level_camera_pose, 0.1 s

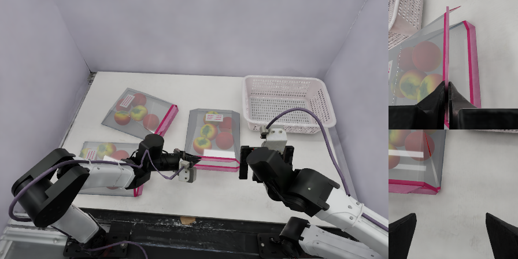R 182 657 328, 2 58 82, 100 -1 -1, 88. L -5 738 388, 93 32 17, -8 63 -77, 3. Camera 838, -2 82 57, 100 3 0
R546664332502558582600499499088 L499685347593532517492563423003

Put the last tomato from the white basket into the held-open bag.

R546664332502558582600499499089 L497688352591530529498572431000
